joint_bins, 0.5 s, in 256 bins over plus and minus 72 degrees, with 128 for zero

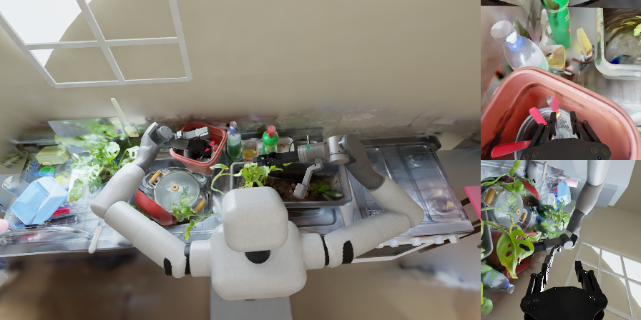R joints 66 70 -37 -123 14 -37 47, 295 -33 439, 11 93 -36, -22 38 90, 46. L joints -93 53 101 -78 -51 13 -58, 519 159 179, 17 -68 -72, -99 -12 -12, 23. Camera -160 48 1242, 50 -2 -87, -6 -100 -1

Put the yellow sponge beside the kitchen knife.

128 128 128 128 128 128 128 164 110 125 123 116 125 153 120 82
